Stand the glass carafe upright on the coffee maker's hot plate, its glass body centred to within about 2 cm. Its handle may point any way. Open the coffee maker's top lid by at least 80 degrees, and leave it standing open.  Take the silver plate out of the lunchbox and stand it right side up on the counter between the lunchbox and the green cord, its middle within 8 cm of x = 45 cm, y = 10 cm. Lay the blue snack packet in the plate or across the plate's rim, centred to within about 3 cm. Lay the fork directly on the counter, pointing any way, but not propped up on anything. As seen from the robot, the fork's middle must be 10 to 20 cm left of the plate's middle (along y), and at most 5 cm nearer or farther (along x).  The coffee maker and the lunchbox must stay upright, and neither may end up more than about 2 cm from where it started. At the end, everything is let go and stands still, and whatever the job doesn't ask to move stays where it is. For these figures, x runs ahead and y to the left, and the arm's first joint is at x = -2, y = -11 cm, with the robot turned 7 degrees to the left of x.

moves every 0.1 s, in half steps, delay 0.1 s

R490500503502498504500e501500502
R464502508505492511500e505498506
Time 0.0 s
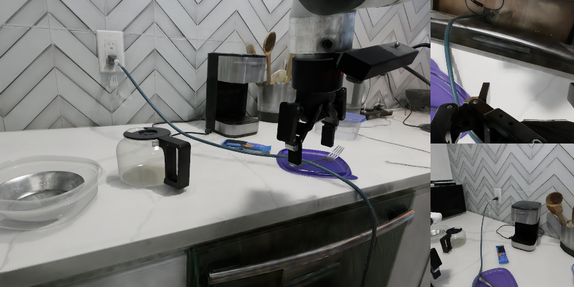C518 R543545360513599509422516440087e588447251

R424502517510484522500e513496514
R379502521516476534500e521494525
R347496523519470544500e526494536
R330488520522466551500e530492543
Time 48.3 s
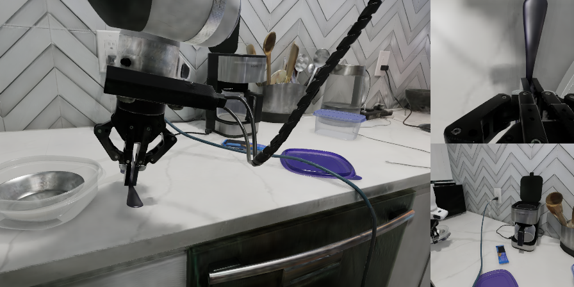C518 R467557353484599494408483465007e561441290

hold
hold
hold
hold
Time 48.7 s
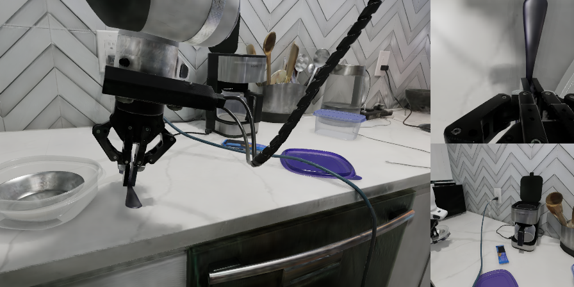C518 R467557353484599494408483465007e561441290

R500512500
R500524500
R500532500
R500532500
R498528501
R498524501
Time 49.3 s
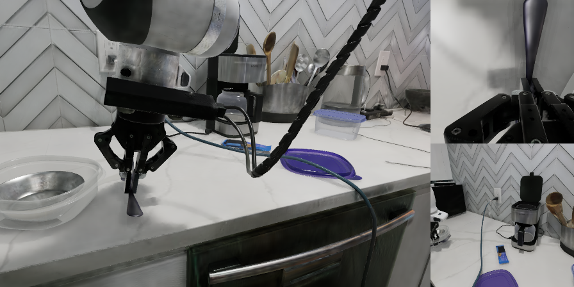C518 R467560353484599494408483466007e559441291

R496520502
R497520499
R497520499
R497518499
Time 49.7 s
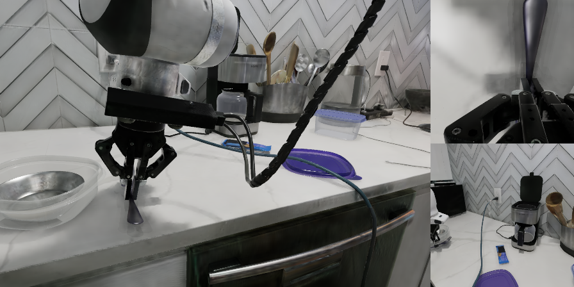C518 R467563353484599494408483466007e558442292

R497512499
R497506499
R497502499500500500515
R497502499501500502515
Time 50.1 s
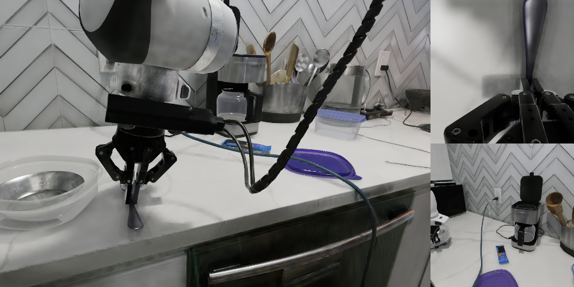C518 R467565353485599494407483466007e557442293

R497502499501500502515
R499502498500500500507
hold
hold
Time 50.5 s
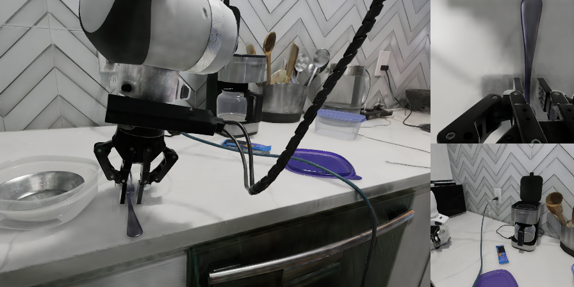C518 R467565353484599494408483466022e557442293

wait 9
R501484502
R501468502
R491438504499496498500
R483408506500492496500
R458396514505480491500
R438398519506470486500
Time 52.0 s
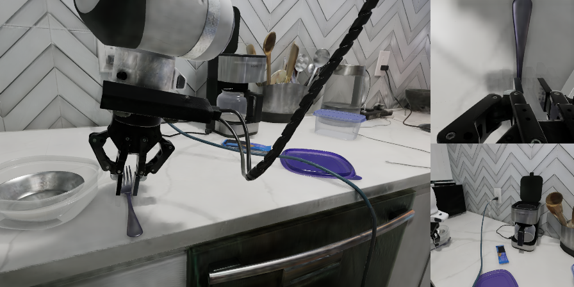C518 R465559353484599493409483463022e558442292

R420410523509462482500
R409424528510458480500
R409442533510460480500
R414454537508462480500
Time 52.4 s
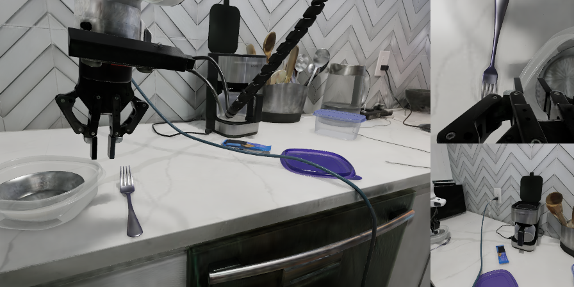C518 R454545355491600497416491447022e555442293

R432468535507470483500
R448474534505476487500
R468482526504486489500
R484486521503492492500
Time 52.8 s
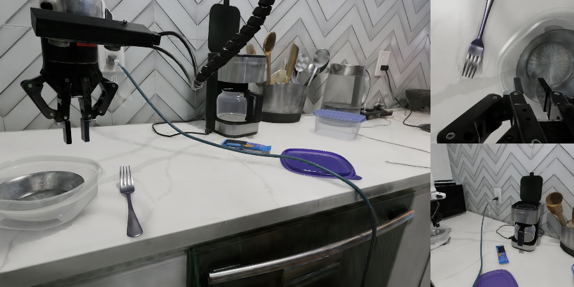C518 R445540357497600499424497436022e547445297

R494490516501494493500
R499490512502496495500
R501490511502496495500
R501490511502496495500
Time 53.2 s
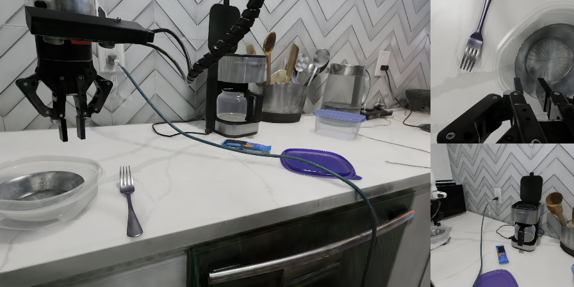C518 R443540358498600499425498434022e545446299

R500492509
R499496507
R500500504
hold
